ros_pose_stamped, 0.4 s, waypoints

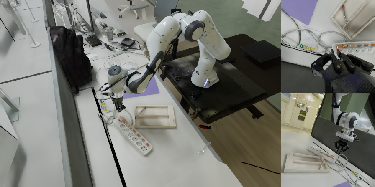R 700 44 124, 4 -2 -100, -27 96 -3, 21. Camera 826 691 1018, -26 -60 -75, -92 40 0
pose: {position: {x: 0.7002, y: 0.0444, z: 0.1237}, orientation: {x: -0.139, y: 0.990, z: -0.013, w: 0.018}}
gripper: {position: 0.0213}

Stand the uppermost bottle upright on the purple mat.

pose: {position: {x: 0.6490, y: -0.0917, z: 0.1503}, orientation: {x: 0.122, y: 0.990, z: -0.046, w: 0.045}}
gripper: {position: 0.0365}
